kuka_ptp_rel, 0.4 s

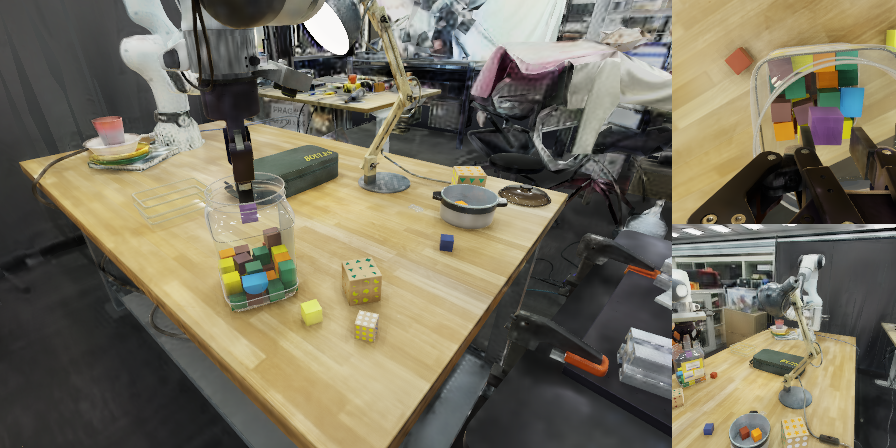R joints 19 32 10 -104 -6 135 -36, 578 300 180, -1 0 -100, -92 40 0, 33. Camera 115 524 395, 65 -58 -49, -67 -74 -2

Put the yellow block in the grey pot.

PTP_REL {A1 -0.17, A2 -1.88, A3 0.25, A4 -0.63, A5 0.34, A6 -1.23, A7 -0.13}
GRIP(42.1)
